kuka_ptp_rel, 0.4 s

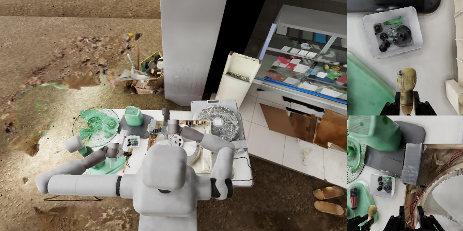R joints 57 21 -71 -101 135 21 -68, 404 91 178, 26 47 -84, 11 -88 -46, 22. L joints -6 88 39 -131 -113 37 39, 278 285 81, 25 -15 -96, -17 -98 11, 23. Camera -157 -31 1347, 51 0 -86, 2 -100 1

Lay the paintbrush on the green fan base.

R: PTP_REL {A1 -2.05, A2 -8.29, A3 -2.82, A4 5.45, A5 -3.50, A6 -4.92, A7 0.82}
R: GRIP(22.1)
L: PTP_REL {A1 1.75, A2 8.55, A3 2.84, A4 1.00, A5 -7.39, A6 -13.61, A7 0.73}
L: GRIP(8.2)
